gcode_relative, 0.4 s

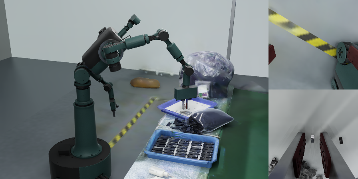R 740 -338 21, 0 0 -100, 98 22 0, 16. L 300 412 -334, 10 1 -99, 2 -100 -1, 86. Base. Camera 149 -2238 864, 12 93 -34, 99 -13 0

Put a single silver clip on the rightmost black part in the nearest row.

T1 G91 G1 X0.1 Y1.1 Z0.0 A0.2 B0.1 C0.0 S0.0
T2 G91 G1 X0.3 Y0.0 Z0.1
M100 (base) 0.0 0.0 -0.1
